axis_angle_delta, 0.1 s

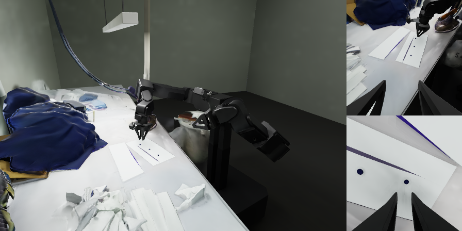R 604 -31 42, 14 7 -99, 47 -88 1, 21. L 522 365 251, 38 -77 -51, -90 -44 0, 50. Base. Camera 1052 998 585, -51 -79 -34, -84 54 0

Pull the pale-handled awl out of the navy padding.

right position: 0.0 0.1 0.2; rotation: 0.88 -0.39 0.25 0.3; gripper: 2.2
left rotation: 0.02 0.95 -0.30 0.1; gripper: 5.0
base: 0.0 0.0 0.0
